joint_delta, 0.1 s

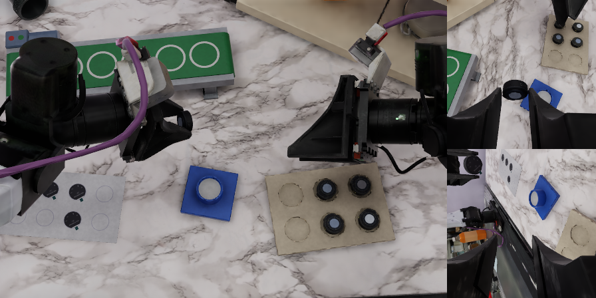R joints 11 94 54 -13 -59 25, 296 -91 141, 15 90 -41, 22 -44 -87, 43. L joints -19 83 47 8 47 19, 321 75 162, 33 -88 -34, -93 -36 4, 29. Camera 23 18 853, 35 0 -94, 3 -100 1

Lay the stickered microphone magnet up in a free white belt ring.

R508488571272627330501 L539573642207435614471
